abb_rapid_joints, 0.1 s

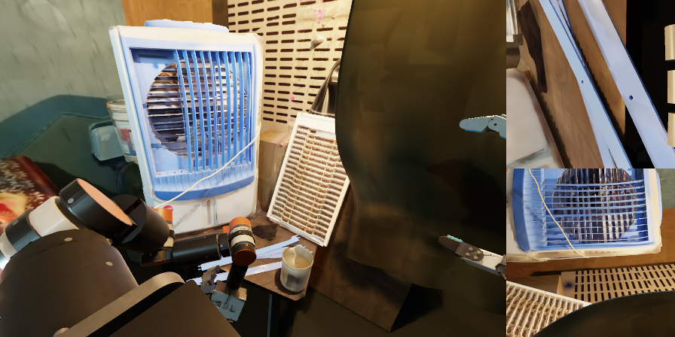R joints 164 -97 16 42 -123 -63 28, 524 1 582, 21 90 -38, -68 -14 -71, 142, tips -101 -34 150, -164 -201 127, -134 -218 125, -106 -238 122. L joints -117 -63 -51 93 -34 -113 -74, 412 513 62, 74 66 -11, 9 -26 -96, 63, tips -102 57 140, -111 135 142, -84 150 140, -54 161 135. Torso joints 455. Base. Head 45 26. Camera 105 32 780, 63 64 -44, 71 -70 1
T_ROB_R: MoveAbsJ [164.4,-96.5,15.5,42.2,-122.5,-63.0,27.5], vmax, fine, tool0;
T_ROB_R: g_MoveTo 141.8;
T_ROB_R: Set_thumb [-101.1,-33.7,149.5];
T_ROB_R: Set_index [-164.2,-200.8,126.6];
T_ROB_R: Set_middle [-134.2,-218.2,125.2];
T_ROB_R: Set_ring [-105.8,-237.6,122.1];
T_ROB_L: MoveAbsJ [-116.7,-62.8,-50.7,93.3,-34.0,-113.0,-73.9], vmax, fine, tool0;
T_ROB_L: g_MoveTo 62.6;
T_ROB_L: Set_thumb [-101.9,57.3,140.0];
T_ROB_L: Set_index [-111.5,134.8,141.9];
T_ROB_L: Set_middle [-83.7,150.1,140.4];
T_ROB_L: Set_ring [-53.6,160.5,135.4];
Set_torso [455.1];
Set_base [0.0,0.0,0.0];
Set_head [45.5,26.0];

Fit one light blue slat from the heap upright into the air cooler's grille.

T_ROB_R: g_MoveTo 141.5;
T_ROB_R: Set_thumb [-101.7,-33.8,149.5];
T_ROB_R: Set_index [-163.8,-200.4,126.9];
T_ROB_R: Set_middle [-134.7,-218.8,124.7];
T_ROB_R: Set_ring [-105.2,-236.7,122.7];
T_ROB_L: MoveAbsJ [-118.9,-71.3,-44.3,77.8,-24.0,-113.5,-68.1], vmax, fine, tool0;
T_ROB_L: g_MoveTo 46.7;
T_ROB_L: Set_thumb [-101.2,62.2,137.5];
T_ROB_L: Set_index [-102.3,120.2,137.3];
T_ROB_L: Set_middle [-75.0,135.1,135.6];
T_ROB_L: Set_ring [-45.8,145.8,129.1];
Set_head [45.3,26.1];
